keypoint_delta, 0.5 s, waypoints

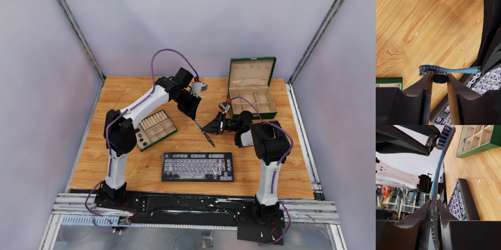R 54 833 475, -98 -2 17, 3 96 27, 9. L 2 806 532, 53 84 12, 62 -29 -73, 19. Camera 954, -2 86 51, 100 3 0

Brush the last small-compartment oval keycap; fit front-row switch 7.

R500501500500508502500492498 L498503502486506513511494487
